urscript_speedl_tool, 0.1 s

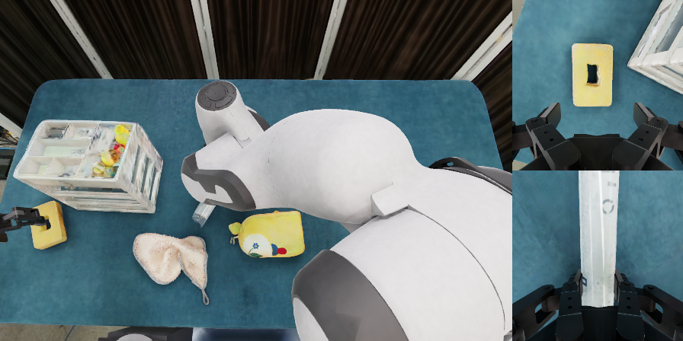R -71 795 312, 0 100 -1, 87 0 -49, 32. L -533 723 130, 7 99 11, 91 -10 39, 85. Camera 841, -1 94 35, 100 1 0

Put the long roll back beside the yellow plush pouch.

speedl(in_tool([-0.004, -0.004, 0.046, 0.00, 0.00, 0.00]), a=5) # right
rq_move(236) # right
speedl(in_tool([0.000, 0.000, 0.000, 0.00, 0.00, 0.00]), a=5) # left
rq_move(0) # left
